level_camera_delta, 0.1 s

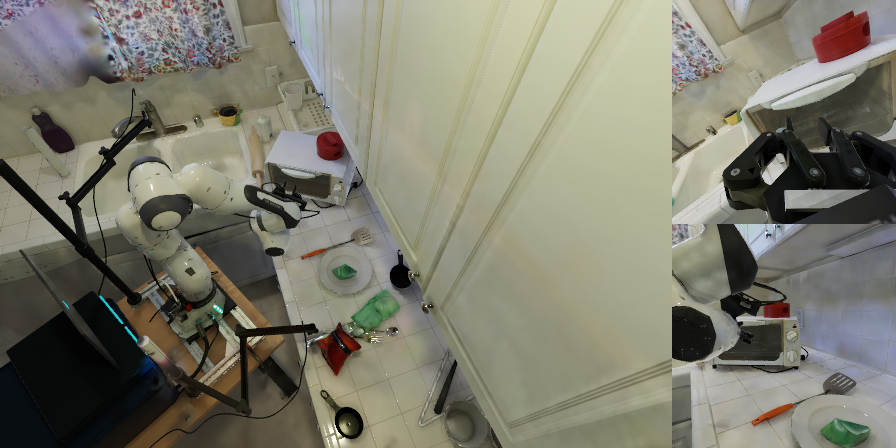R -191 1114 1008, 6 10 99, 90 43 -10, 40. Camera 1290, 0 81 59, 100 0 0

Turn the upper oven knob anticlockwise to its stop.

R544514497502503516501
